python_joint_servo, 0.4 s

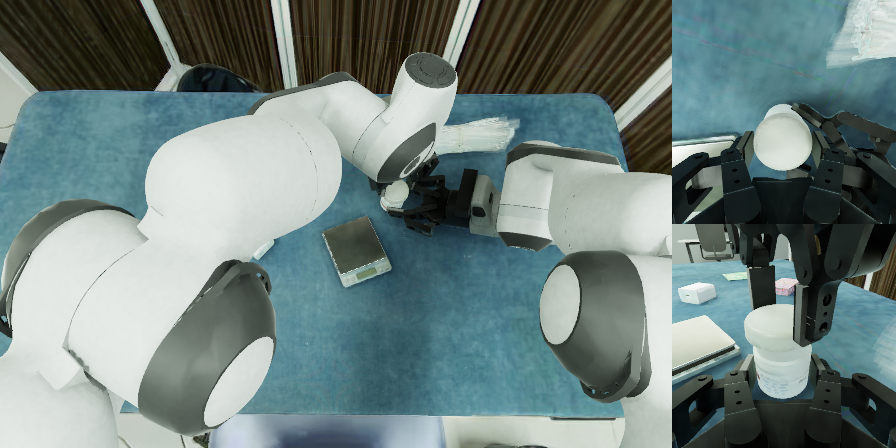R joints -5 48 1 -107 88 110 162, 612 -87 24, 20 93 -30, 98 -21 -1, 45. L joints -16 41 -14 -91 13 131 -102, 615 -75 78, 0 1 -100, 37 -93 -1, 51. Camera 198 3 850, 39 4 -92, 11 -99 0
right.servo_j([-0.095, 0.841, 0.020, -1.859, 1.542, 1.916, 2.830])
right.gripper.move(0.045)
left.servo_j([-0.286, 0.719, -0.238, -1.595, 0.220, 2.284, -1.782])
left.gripper.move(0.051)

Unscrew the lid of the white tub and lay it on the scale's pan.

right.servo_j([-0.093, 0.846, 0.019, -1.849, 1.539, 1.919, 2.831])
right.gripper.move(0.005)
left.servo_j([-0.280, 0.726, -0.247, -1.586, 0.220, 2.280, -1.772])
left.gripper.move(0.011)
